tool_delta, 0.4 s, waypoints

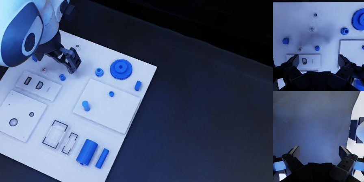R 269 489 39, -1 100 -3, -33 -3 -94, 85. L -201 688 369, 1 100 0, 92 -1 -40, 85. Camera 787, 0 92 39, 100 0 0

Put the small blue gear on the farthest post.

L501499504501500500500
